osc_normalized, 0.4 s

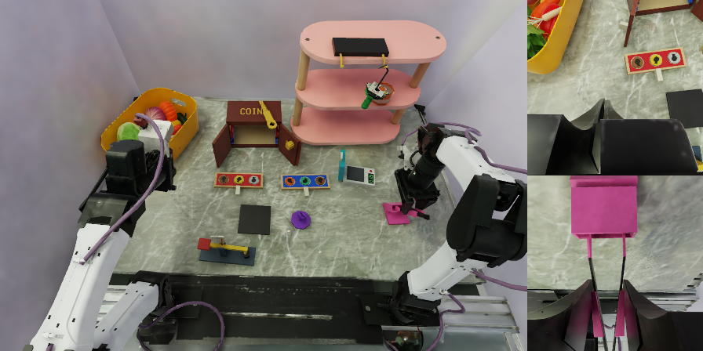R 255 -367 90, -2 -2 -100, 7 -100 2, 31. L 271 276 232, 86 -13 -50, -15 -99 1, 0. Camera -144 44 846, 55 1 -83, 2 -100 1

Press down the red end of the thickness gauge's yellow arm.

[0.002, -0.002, 0.003, 0.000, 0.000, 0.000, 0.31, 0.000, 0.000, 0.000, 0.000, 0.000, 0.000, 1.00]
